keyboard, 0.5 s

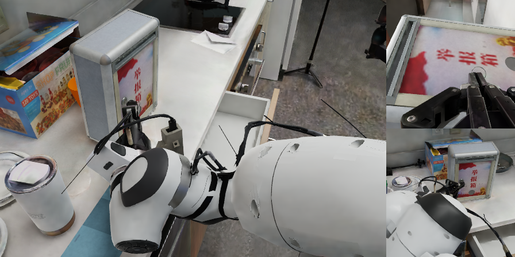R -140 476 581, -14 -3 99, 2 100 4, 6. Camera 808, 0 68 73, 100 0 0

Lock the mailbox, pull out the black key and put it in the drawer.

> d6 s3 x6
